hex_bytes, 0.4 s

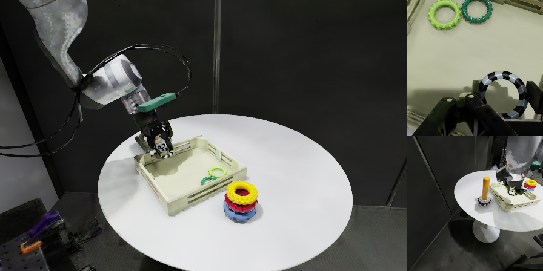R -134 443 684, 45 85 -28, -57 3 -82, 60. Camera 531, 0 48 88, 100 0 0

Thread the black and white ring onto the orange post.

7AC6D240C7A182987FC64
